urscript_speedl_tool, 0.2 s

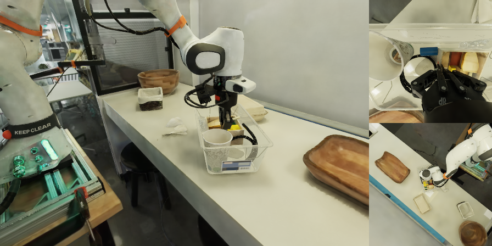R 128 345 595, 0 100 0, 1 0 100, 5. Camera 406, -2 45 89, 100 6 0

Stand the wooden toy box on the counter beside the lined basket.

speedl(in_tool([0.001, 0.011, -0.150, 0.00, 0.00, 0.00]), a=5)
rq_move(255)
